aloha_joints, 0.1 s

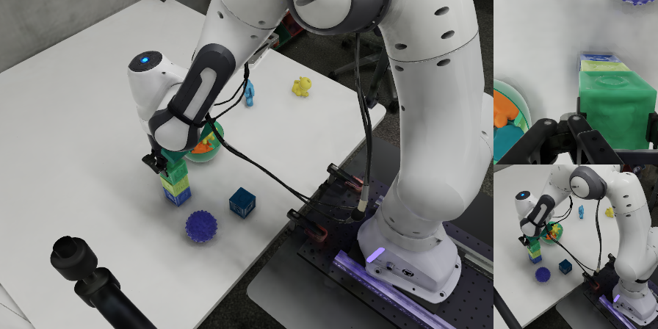R joints 5 31 11 -122 -11 151 25, 546 161 144, 0 0 -100, 0 100 0, 48. Camera 2 508 955, 39 -47 -79, -77 -64 0
[0.084, 0.536, 0.191, -2.129, -0.198, 2.644, 0.437, 0.55]

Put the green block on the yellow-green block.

[0.099, 0.554, 0.179, -2.114, -0.201, 2.648, 0.446, 0.09]
